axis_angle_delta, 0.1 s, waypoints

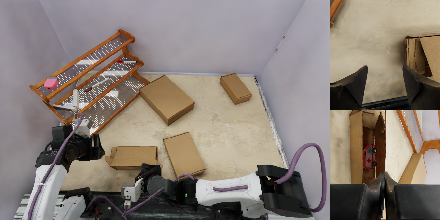R 136 85 130, 52 75 -41, 61 1 79, 1. L 203 297 97, 57 -19 -80, -2 -98 21, 58. Camera -89 -3 856, 56 1 -83, 3 -100 0

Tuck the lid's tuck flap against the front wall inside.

right position: 2.7 -0.2 2.0; rotation: -0.24 0.97 0.10 6.8; gripper: 0.0
left position: 0.0 0.1 0.0; rotation: -0.10 0.51 0.86 0.3; gripper: 5.8
